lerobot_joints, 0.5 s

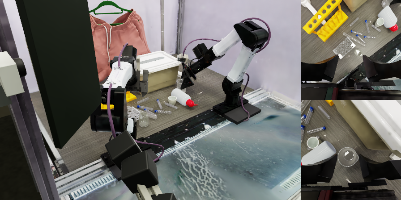R joints 1 73 25 -2 -39 -36, 270 -206 58, 49 65 -58, 80 -60 -1, 76. L joints -40 40 41 -45 -1 -1, 164 172 166, 56 -44 -70, -62 -79 0, 87. Camera -684 659 723, 71 -48 -52, -57 -82 0
{"right_j1.pos": 0.5, "right_j2.pos": 72.5, "right_j3.pos": 25.2, "right_j4.pos": -1.6, "right_j5.pos": -39.5, "right_j6.pos": -36.0, "right_grip.pos": 86, "left_j1.pos": -40.0, "left_j2.pos": 40.0, "left_j3.pos": 41.0, "left_j4.pos": -45.4, "left_j5.pos": -1.3, "left_j6.pos": -1.3, "left_grip.pos": 100}

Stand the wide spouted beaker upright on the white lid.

{"right_j1.pos": 0.8, "right_j2.pos": 72.2, "right_j3.pos": 24.8, "right_j4.pos": -0.5, "right_j5.pos": -38.7, "right_j6.pos": -35.5, "right_grip.pos": 66, "left_j1.pos": -40.0, "left_j2.pos": 40.0, "left_j3.pos": 41.0, "left_j4.pos": -45.4, "left_j5.pos": -1.3, "left_j6.pos": -1.3, "left_grip.pos": 100}
